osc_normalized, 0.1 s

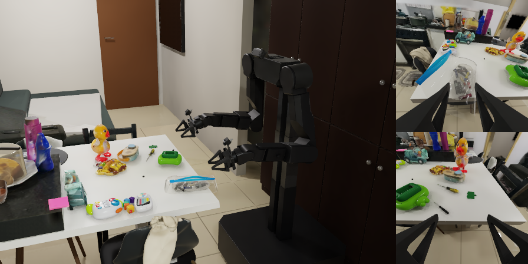R 439 -238 82, 93 -1 -37, -1 -100 1, 99. L 445 259 102, 96 -9 -25, -6 -99 11, 49. Camera 1034 1684 820, -32 -88 -34, -94 34 0

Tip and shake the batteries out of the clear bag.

[0.000, 0.000, 0.000, 0.000, 0.000, 0.000, -0.98, -0.003, 0.060, -0.010, -0.092, -0.062, -0.052, 0.10]
